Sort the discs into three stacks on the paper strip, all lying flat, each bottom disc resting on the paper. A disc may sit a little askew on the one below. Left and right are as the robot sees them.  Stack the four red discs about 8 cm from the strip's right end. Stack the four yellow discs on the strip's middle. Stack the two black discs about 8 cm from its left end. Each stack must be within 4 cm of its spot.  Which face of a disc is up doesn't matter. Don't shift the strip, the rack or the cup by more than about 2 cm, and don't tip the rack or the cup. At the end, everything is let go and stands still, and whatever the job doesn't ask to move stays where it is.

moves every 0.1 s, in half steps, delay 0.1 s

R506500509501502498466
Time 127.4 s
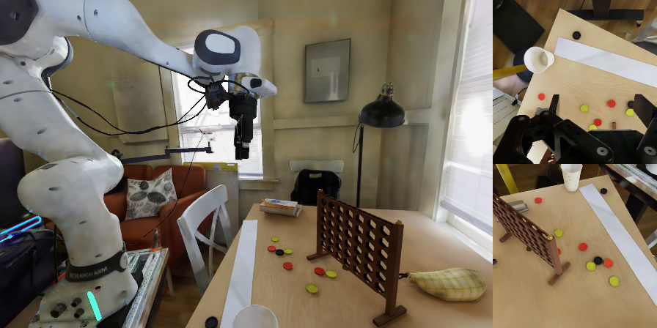C511 R494526381491597479480519596088e385447363

R513500520504504498466
R530500550508512496470
R546500579513518492480
R566500612517524490490
R580498630520528490500
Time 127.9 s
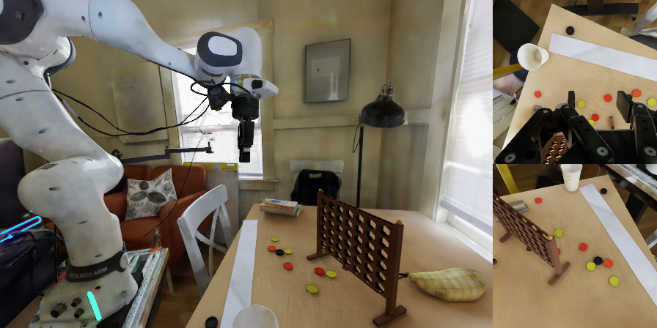C511 R498527388494598483486516598053e389447364

R586498635522530491500
R586498635523530492500
R578498616520528493500
R567498600519524494500
R551496576515518496500
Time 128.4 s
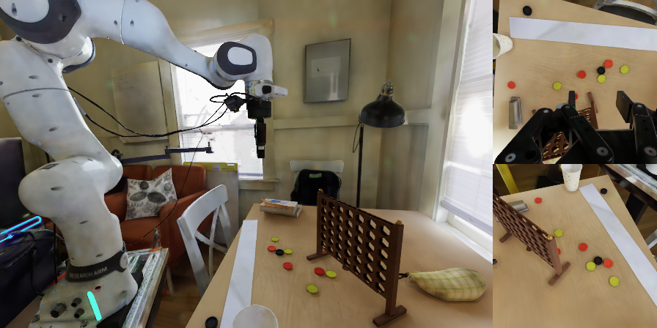C511 R511527410499600495503505600053e400446367

R538494556511514498500
R525492536507510500500
R516492525506506499500
R510494520504504501500
R507494518504504501500
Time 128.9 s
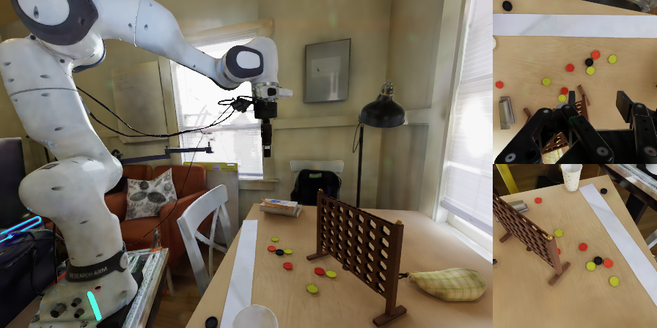C511 R515527415500600498507502600053e405446369

R506494515504504501500
R506494515
R506496512
R504498508
R502500504
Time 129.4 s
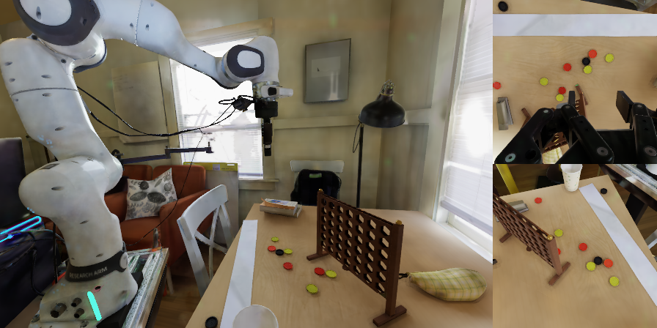C511 R515527417500600500509500600053e406446369

hold
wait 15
R498512499
R500526500
R503566502500502500500
R509604504500504500500
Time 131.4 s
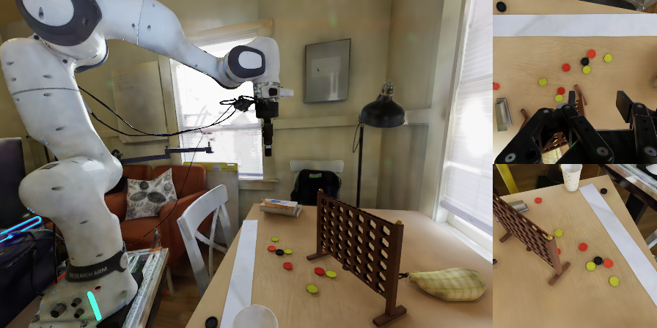C511 R515528417499600500509500600053e408446369

R518646509501508498500
R523674510501508498500
R523688510500508497500
R524690508498508496500
R525686506498508496500
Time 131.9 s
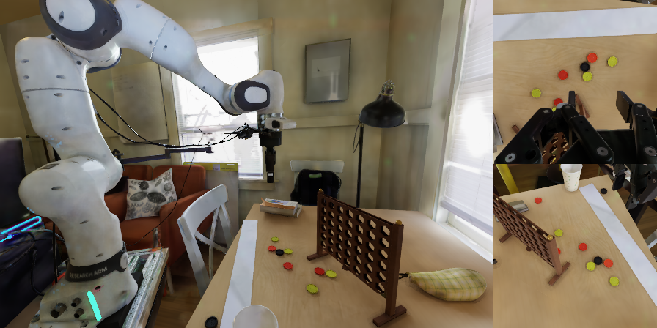C511 R518557419498600501515499599053e418449371

R525684506496508495500
R525682506496506495500
R525684506496504495500
R522678507498504496500
R519674504
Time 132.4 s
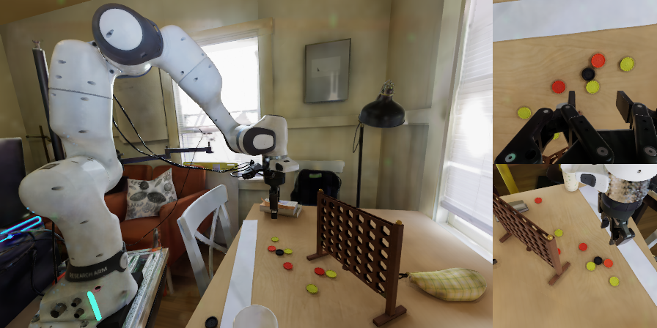C511 R521590420498600501520500598053e436455375

R518652503
R516630502
R516592505499498494500
R518562506498498493500
R516534505498498493500
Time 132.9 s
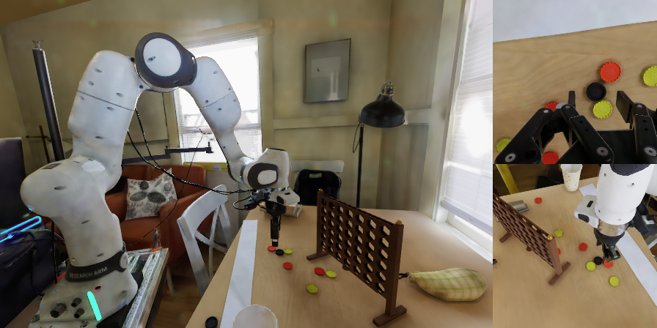C511 R521613420497600501522500598053e450464379

R515516504498496493500
R513508502498496493500
R513506500499496494500
R511508498499496494500
R511508498499496494500
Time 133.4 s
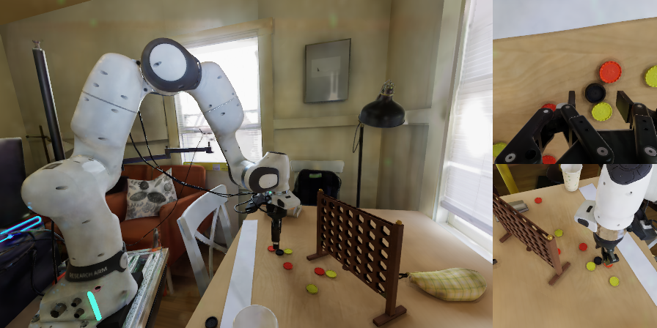C511 R522614421498600501522500598053e452466380

R507508498
R503508500
R500504500
hold
hold
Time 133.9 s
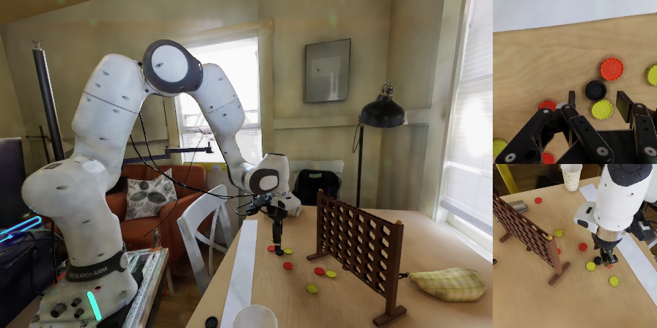C511 R523615421500600501520499598053e452467380

hold
R502504501
R504508505
R504510505
R505516506
R508518506
R508520506
R508522506
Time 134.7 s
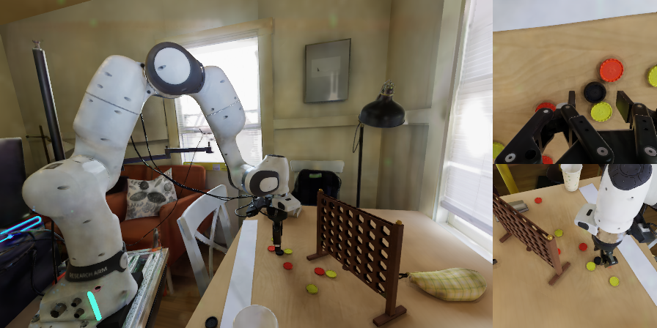C511 R523617421500600501520499598053e454468381

R506522505
R505522504
R505522504
R504522501
R504522501
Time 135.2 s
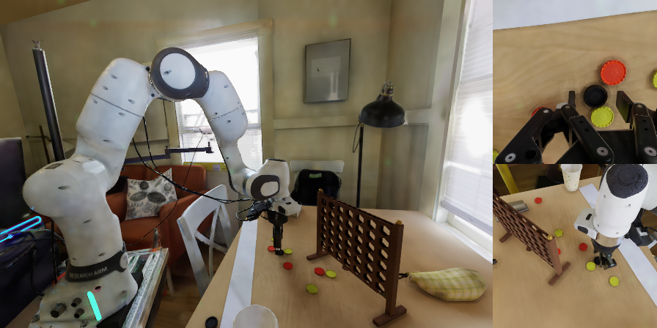C511 R523621422500600501520499598053e456470382

R504520501
R505518504
R506516505
R510516507
R512516507
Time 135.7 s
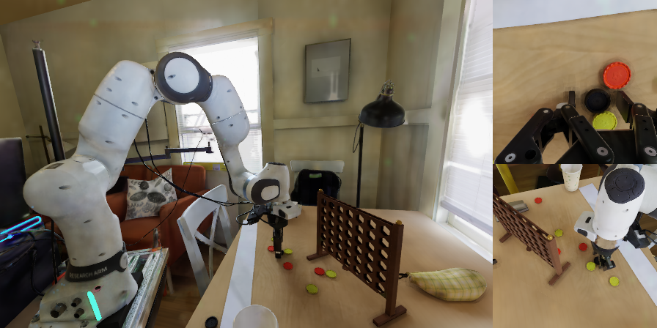C511 R523624422500600501520499598053e457472382

R512516507
R500500500
R500500500
hold
hold
R498498499500500500460
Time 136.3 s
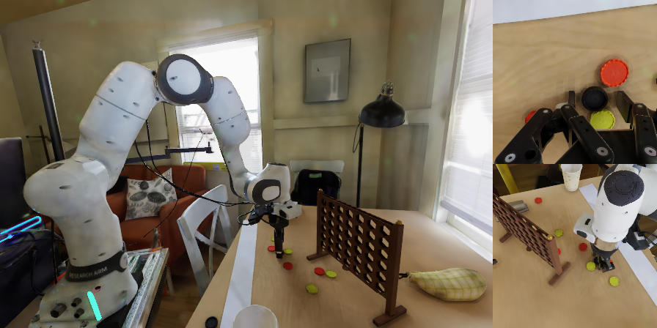C511 R524624422500600501520499598054e458473383

R498496499500500500460
R497496500500500500460
R494498501500500500461
R491492498499500502469
R491492498499500502469
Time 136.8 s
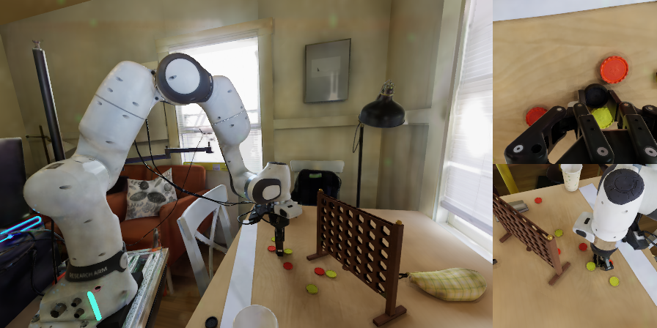C511 R525623422501600501520499598031e457472383

R492484497499500502469
R492474497
R488452503
R483430510
R462424537
R439426562
R411444596
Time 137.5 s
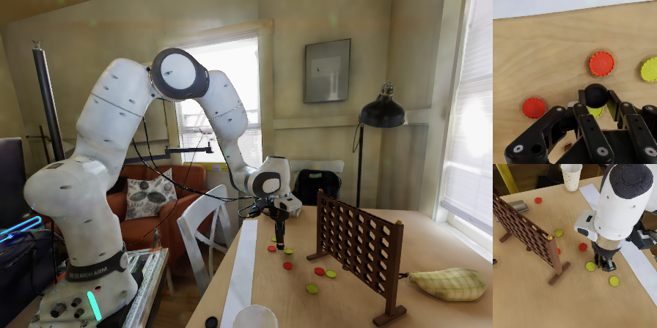C511 R526617426503600501520499598031e454470383

R390464620500502507490
R380480633500502507490
R381488636498502506490
R390494623498502506490
R402500614495502506490
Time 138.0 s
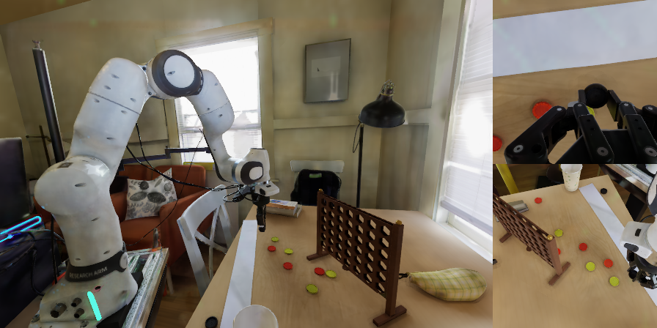C511 R508613452502600502520498598031e447467392

R424508591495502506490
R445516576496502505490
R468528549496502505490
R483536530495502504490
R496538512
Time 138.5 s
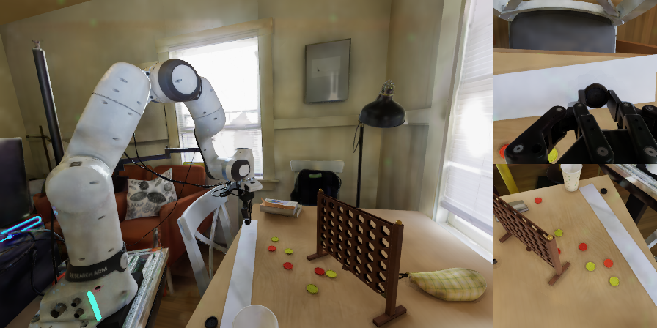C511 R494615469501600502520498598031e444469400

R502536504
R506530502
R506524502
R506518505
R505512506
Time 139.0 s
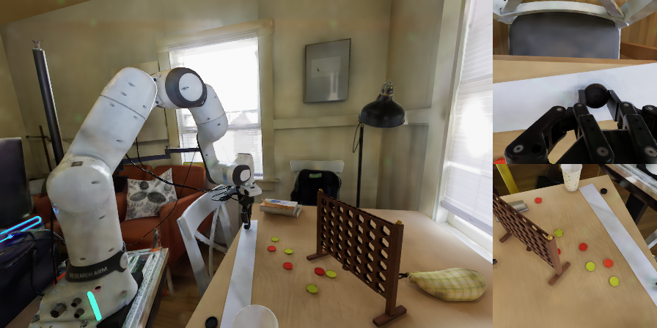C511 R494621469500600500521500598031e446473403

R504508505
R504504505
R504502505
R504500505
R504500505
R503502502
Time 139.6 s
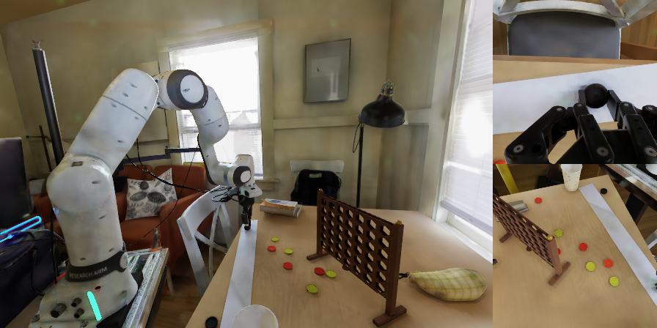C511 R494622470500600500521500598031e447474403

hold
hold
hold
hold
R500502500
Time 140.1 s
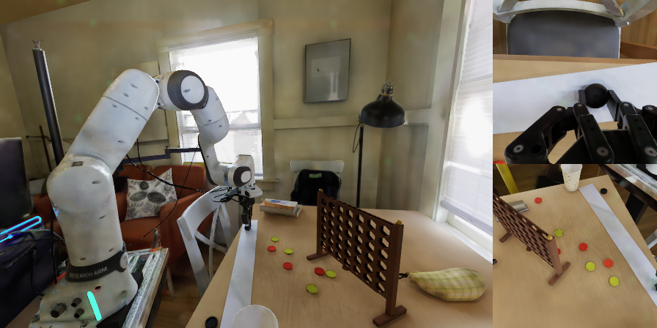C511 R494622470500600500521500598031e447474404

R498506499
R498506499
R498506499
hold
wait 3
R500500500500500500522
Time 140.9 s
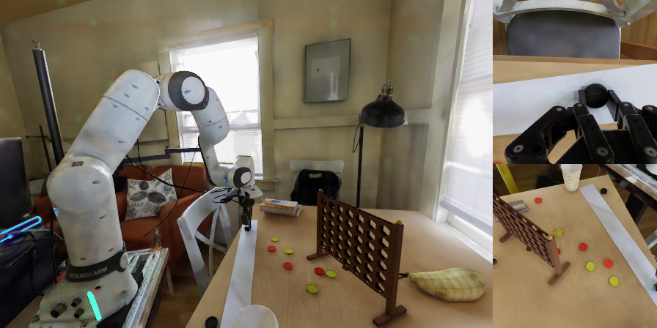C511 R494623470500600500521500598031e447474404

R500498500500500500522
R500498500500500500522
R500498500500500500514
R500488500500500500505
R500478500
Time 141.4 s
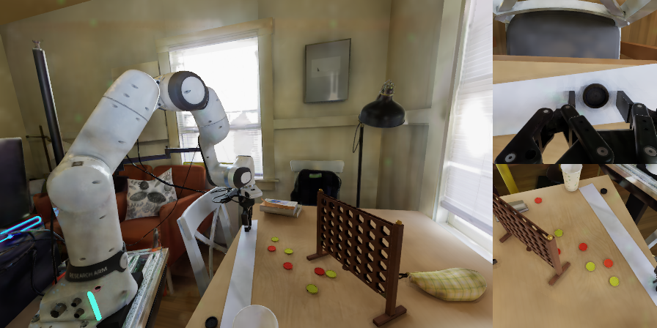C511 R494623470500600500521500598053e447474404

R497458490
R494438481
R483432442
R470432403
R456448349
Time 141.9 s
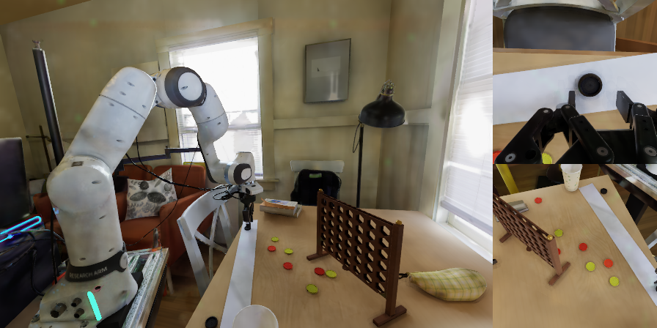C511 R496617468502600501522499598053e445470400

R444462315498498506500
R437472298
R433478290
R431478291
R432476294
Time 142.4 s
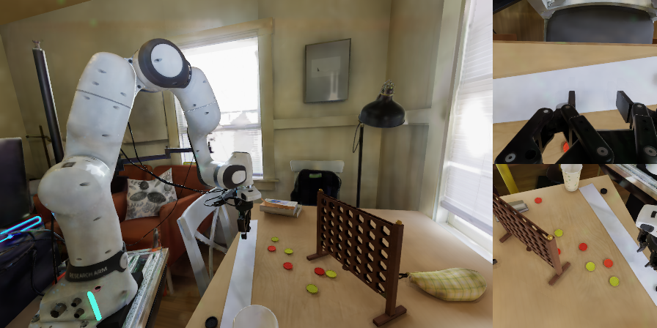C511 R491615438500600499522501598053e440461388

R435474296
R437474298
R438474299
R440476300
R441480301
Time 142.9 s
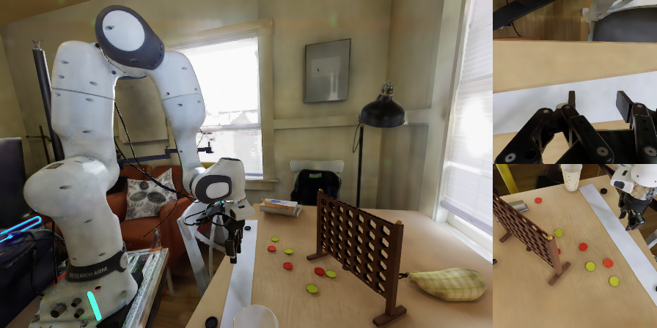C511 R482615398498600499522501598053e432453373

R443484302
R446490315
R450494327
R456502359
R462508387
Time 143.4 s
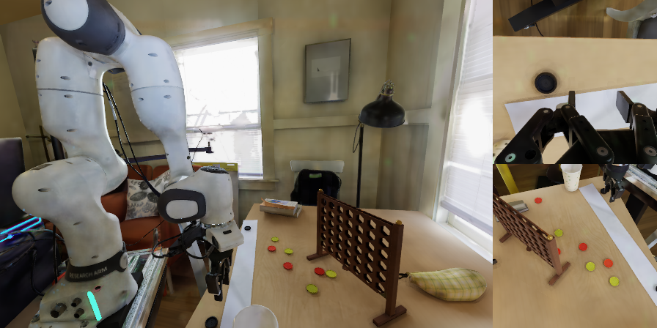C511 R475615367498600500522501597053e428451364

R471518426
R478526453
R482534474
R485536486
R488532489
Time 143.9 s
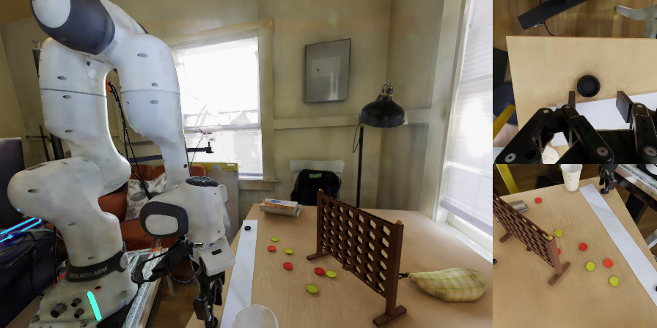C511 R472619355500600500522500598053e432452359

R493528490
R497520488
R498514489
R498508489
R498504489
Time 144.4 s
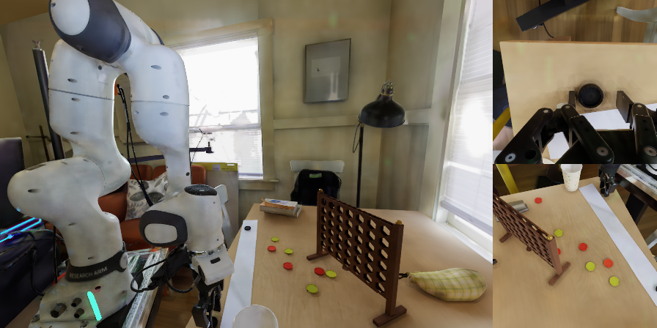C511 R471623355499600500522500598053e438455359

R498500489
R498500489
R497498490
R498498493
R498500496
